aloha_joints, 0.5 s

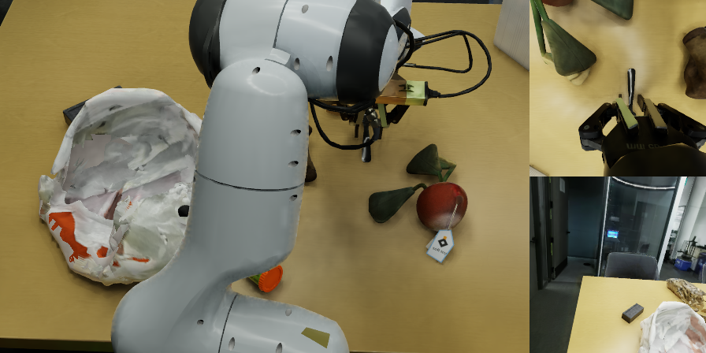R joints -8 30 -9 -105 4 134 -18, 617 -175 18, -3 0 -100, 0 100 0, 39. Camera -393 -77 967, 68 7 -73, 9 -100 0
[-0.137, 0.520, -0.149, -1.829, 0.068, 2.345, -0.309, 0.45]

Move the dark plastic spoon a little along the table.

[-0.140, 0.507, -0.143, -1.864, 0.073, 2.390, -0.314, 0.45]
